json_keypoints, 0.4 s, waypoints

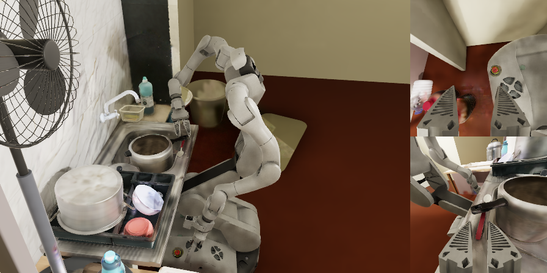R 127 -203 18, -22 76 -61, 98 18 -13, 48. L 74 326 -334, 37 10 -92, -14 -98 -17, 119. Base. Camera -33 1521 1206, 2 -83 -56, -100 -2 0
{"right": {"points": [153.1, -294.7, 91.4, 93.7, -209.4, 22.7, 159.7, -197.2, 14.1]}, "left": {"points": [30.1, 313.6, -222.8, 64.4, 258.3, -345.2, 84.2, 393.5, -322.2]}, "base": [0.0, 0.0, 0.000]}

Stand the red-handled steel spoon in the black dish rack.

{"right": {"points": [153.1, -294.2, 86.5, 93.8, -209.0, 17.6, 159.4, -196.6, 9.3]}, "left": {"points": [30.1, 313.8, -222.8, 64.6, 258.4, -345.1, 84.4, 393.7, -322.1]}}
